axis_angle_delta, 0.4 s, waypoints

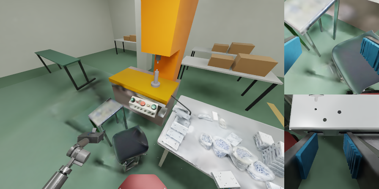R 107 -540 19, 55 2 -84, 4 -100 0, 33. L 455 369 119, 73 -1 -68, -3 -100 -1, 74. Base. Head 0 39. Camera 56 2 857, 77 0 -63, 0 -100 0

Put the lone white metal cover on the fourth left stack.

right position: 0.4 0.1 -0.2; rotation: -0.86 -0.48 0.16 0.1; gripper: 2.6
left position: 0.0 0.0 0.0
base: 0.0 0.0 0.0
